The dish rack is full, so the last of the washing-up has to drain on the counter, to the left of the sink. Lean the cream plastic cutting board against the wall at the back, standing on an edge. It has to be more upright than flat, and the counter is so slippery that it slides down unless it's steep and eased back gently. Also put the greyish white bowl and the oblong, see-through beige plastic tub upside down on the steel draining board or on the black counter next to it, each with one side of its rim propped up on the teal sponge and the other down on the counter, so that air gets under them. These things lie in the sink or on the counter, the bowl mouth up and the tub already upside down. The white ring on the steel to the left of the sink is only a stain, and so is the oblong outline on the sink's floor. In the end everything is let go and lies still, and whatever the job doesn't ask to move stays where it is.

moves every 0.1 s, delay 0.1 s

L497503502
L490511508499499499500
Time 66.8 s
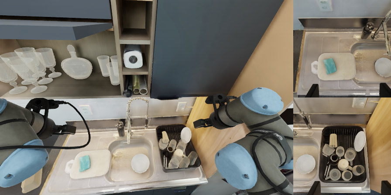C539 R574619339499590544599496510087 L412617324496589545599500510088

L479525516498498499500
L470540524496497498500
L464554530495496498500
L461567534495495498500
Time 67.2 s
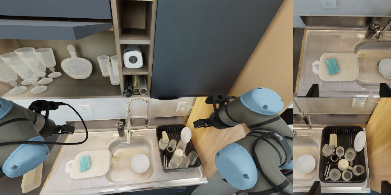C539 R574619339499590544599496510087 L404627330496590543599499513088

L461579534494494498500
L466589531494494498500
L472597527493494498500
L479602521493494498500
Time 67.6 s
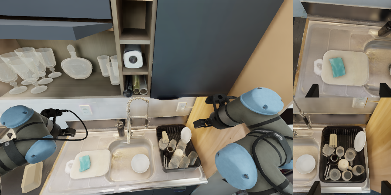C539 R574619339499590544599496510087 L392651340496593537598497519088

L486602515493494498500
L494599508493494498500
L500593501493494499500
L505584496494494500500
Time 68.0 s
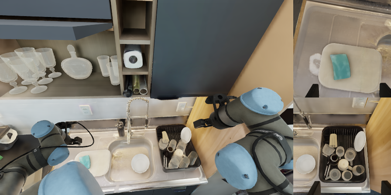C539 R574619339499590544599496510087 L386691347495596527596497528088

L508572492495495500500
L510559491496496500500
L508543491497497499500
L506526494
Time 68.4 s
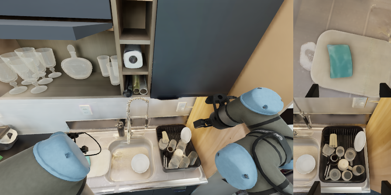C539 R574619339499590544599496510087 L388716344494598521594499533088

L502511497
L500503499
hold
hold
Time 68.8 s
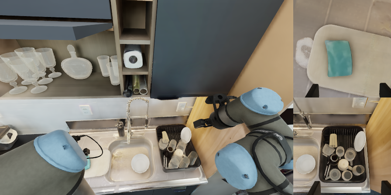C539 R574619339499590544599496510087 L389721343494598520594499534088

hold
L498507502499500500500
L493525507497498500500
L487548512496497500500
L485564514495495499500
L487565511496496499500
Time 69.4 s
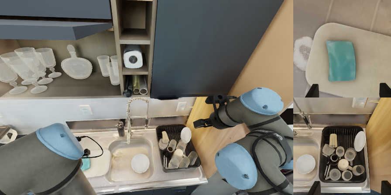C539 R574619339499590544599496510087 L387729345494598517593499536088

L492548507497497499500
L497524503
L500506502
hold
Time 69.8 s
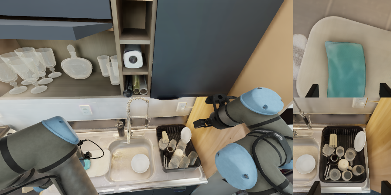C539 R574619339499590544599496510087 L384747347495599513592500540088

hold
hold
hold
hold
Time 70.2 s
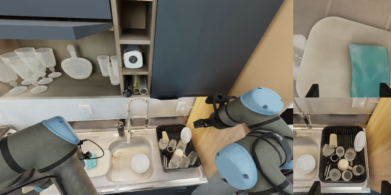C539 R574619339499590544599496510087 L384747348495599513592500540088

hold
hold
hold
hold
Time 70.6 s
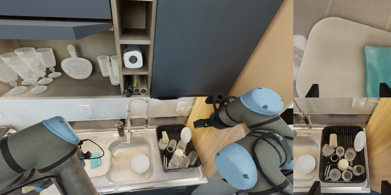C539 R574619339499590544599496510087 L384747348495599513592500540087

L512504506
L536512517
L547516521
L532511514
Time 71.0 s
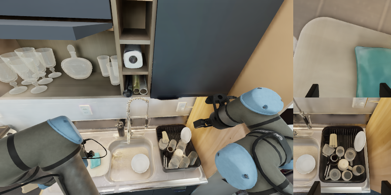C539 R574619339499590544599496510087 L391749351495599513592500540088

L510504504
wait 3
L504503502
L508506503
L511508505
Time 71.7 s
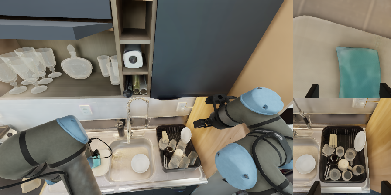C539 R574619339499590544599496510087 L396751354495599513592500540088

L511508504
L510507504
L509507503
L505504503
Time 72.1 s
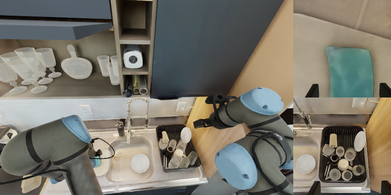C539 R574619339499590544599496510087 L400754355495599513592500540088

L502505502
L500506501
L500508501
L500507501
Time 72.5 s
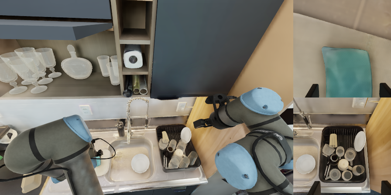C539 R574619339499590544599496510087 L401756356495599513592500540088

L500506501
L500506501
L500506501
L500505501
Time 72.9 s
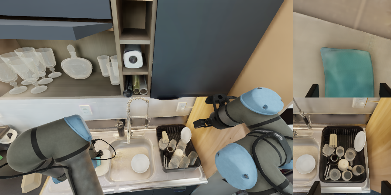C539 R574619339499590544599496510087 L401758356495599513592500540088

L500504500
L500503501
L500504501
L500503501
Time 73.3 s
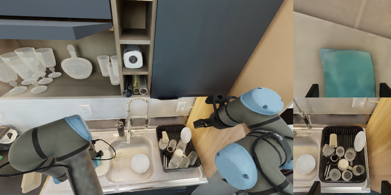C539 R574619339499590544599496510087 L401760356495599513592500540088

L500503500
L500503500
L500503500
L500503501
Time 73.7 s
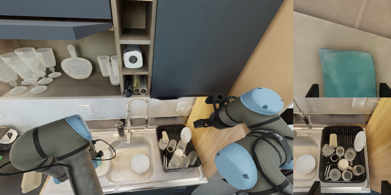C539 R574619339499590544599496510087 L401761356495599513592500540087

L500502501
L500503501
L500503500
L500503500
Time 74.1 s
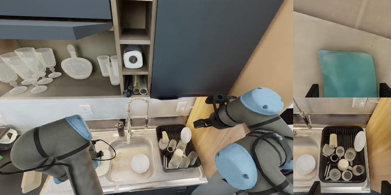C539 R574619339499590544599496510087 L401762357495599513592500540087

L500503500
hold
L500501500500500500460
L500500500500500500460
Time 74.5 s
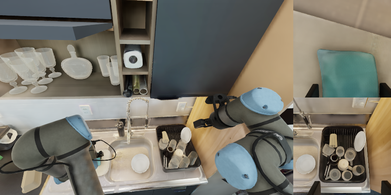C539 R574619339499590544599496510087 L401763357495599513592500540087

L500500500500500500460
L500500500500500500460
L500500500500500500460
L500500500500500500460
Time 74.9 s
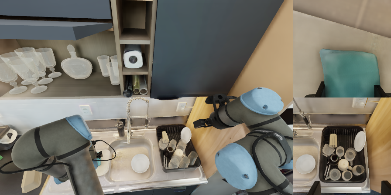C539 R574619339499590544599496510087 L401763357495599513592500540067

L500500500500500500460
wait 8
L497491504500496500490
L493482508500491500490
L487468514500485500490
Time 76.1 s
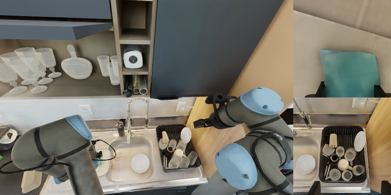C539 R574619339499590544599496510087 L400762357494599513591500542067

L484462517500482500490
L489472512500488500490
L495487505500495500490
hold
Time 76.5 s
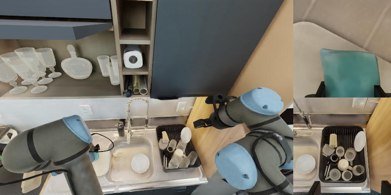C539 R574619339499590544599496510087 L396751362492599511582500557067

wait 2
L499500501500498500490
L495501506500494500490
L489503512500489500490
L483506518499483500490
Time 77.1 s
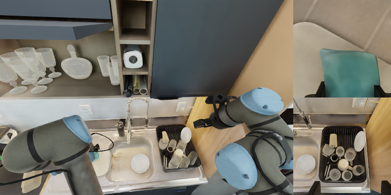C539 R574619339499590544599496510087 L395751363492599511580500561067

L479508522499478499490
L475510526499474499490
L473511528500472499490
L470511529499470500490
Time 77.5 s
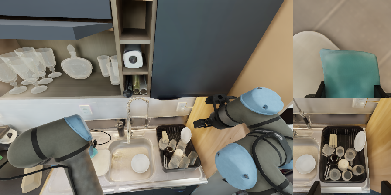C539 R574619339499590544599496510087 L387754371490599508560500580067

L469510529499468500490
L470510529499468500490
L472510526500470501490
L474509524500472501490
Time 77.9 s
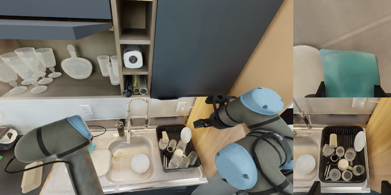C539 R574619339499590544599496510087 L377757382488599503526500597067

L477508520500475501490
L480506517500479501490
L485505511500484501490
L490503507500490500490
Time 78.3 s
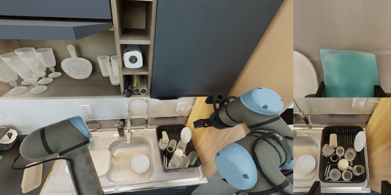C539 R574619339499590544599496510087 L369760389486599499496500600067

L495502502500495500490
L498502501
L500502500
L500502500
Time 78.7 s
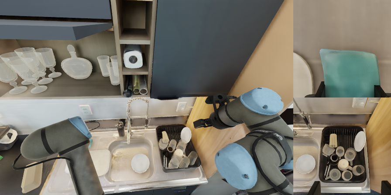C539 R574619339499590544599496510087 L367760390486599498490500599067

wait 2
L500502500
L500503500
L500504500
L500504500
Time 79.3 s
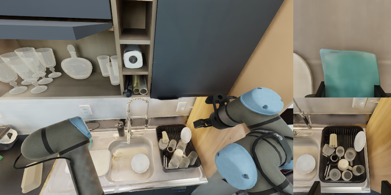C539 R574619339499590544599496510087 L367761390486599498490500599067

L500504500
L500503500
L500503500
L500503500
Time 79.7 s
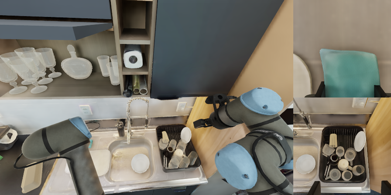C539 R574619339499590544599496510087 L367762390486599498490500599067

L500503500
L500503500
L500503500
L500503500
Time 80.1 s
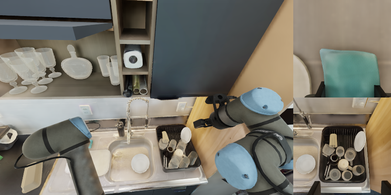C539 R574619339499590544599496510087 L367763390486599498490500599067

L500502500
L500502500
L500503500
L500502500
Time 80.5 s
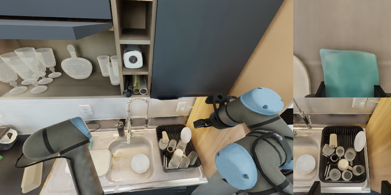C539 R574619339499590544599496510087 L367764390486599498490500599067

hold
hold
hold
hold
L500500501500500500522
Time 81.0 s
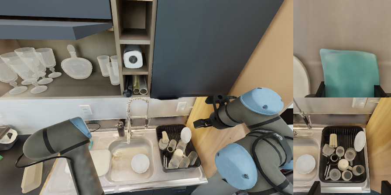C539 R574619339499590544599496510087 L367765390486599498490500599067

L500500501500500500522
L500500500500500500522
L501501499500500500517
hold
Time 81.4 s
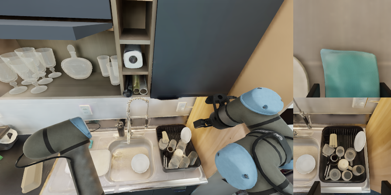C539 R574619339499590544599496510087 L367764390486599499490500599086

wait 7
L501491500
L502482500
L511467493502502503500
L519459485504503507500
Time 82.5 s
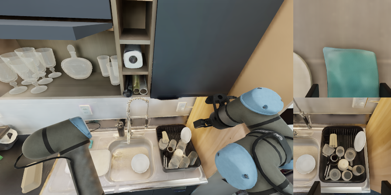C539 R574619339499590544599496510087 L368762390486599498490500599087

L529457474507506513490
L532460469508506515490
L536463465509508517483
L536462465509507517492
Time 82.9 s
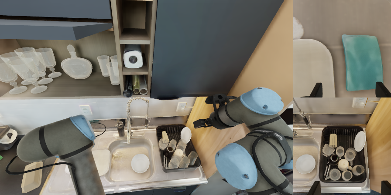C539 R574619339499590544599496510087 L377749382474596506496493600079

L536463465509508517487
L536463465509507517493
L536463465509508517487
L537463465509507517492
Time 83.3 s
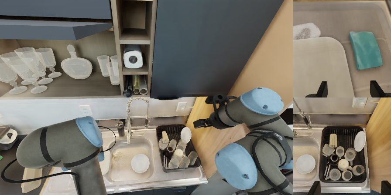C539 R574619339499590544599496510087 L391735367453586521509481598065

L536463464509508517487
L537463464509507517493
L537463464509508517487
L537463465509507516492
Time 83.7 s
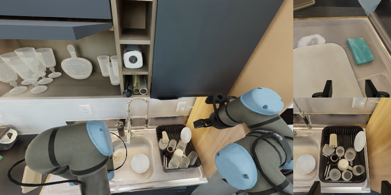C539 R574619339499590544599496510087 L405722354439571535523474594052

L523477478505505510493
L510491490502502505500
hold
hold
